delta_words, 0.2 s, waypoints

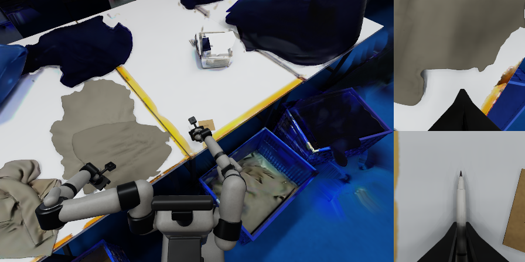R -31 1206 782, -31 78 54, 87 0 49, 10. L -509 1125 390, 1 100 0, 83 -1 -56, 0. Camera 1220, -1 83 55, 100 1 0

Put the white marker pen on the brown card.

R left 2 up 2 away 2 ccw 1 tipleft 1 close 10
